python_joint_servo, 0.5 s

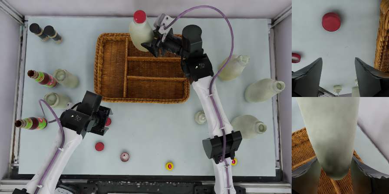R joints 18 146 142 -15 -44 -10, 602 1 202, 44 86 -25, 88 -47 -6, 44. L joints -19 101 77 -63 1 -94, 303 156 93, 5 -6 -100, 96 -26 6, 54. Camera 302 1 1008, 11 0 -99, 1 -100 0
right.servo_j([0.308, 2.557, 2.471, -0.270, -0.768, -0.175])
right.gripper.move(0.044)
left.servo_j([-0.339, 1.756, 1.343, -1.101, 0.022, -1.642])
left.gripper.move(0.054)

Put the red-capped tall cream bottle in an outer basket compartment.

right.servo_j([0.309, 2.561, 2.481, -0.276, -0.761, -0.176])
right.gripper.move(0.030)
left.servo_j([-0.311, 1.805, 1.280, -1.070, -0.004, -1.673])
left.gripper.move(0.055)
